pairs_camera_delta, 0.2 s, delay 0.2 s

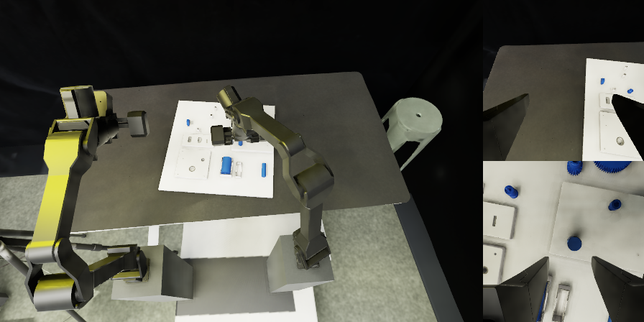R -6 -70 927, -6 21 98, 99 -10 8, 43. L -328 -111 738, -4 -36 93, 100 -5 3, 86. Camera 865, 0 -47 -88

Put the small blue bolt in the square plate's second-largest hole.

R: position x=+14 y=-17 z=+8 rotation rx=+4.6 ry=-1.6 rz=-2.4 grip=+1 | L: position x=+0 y=+0 z=+0
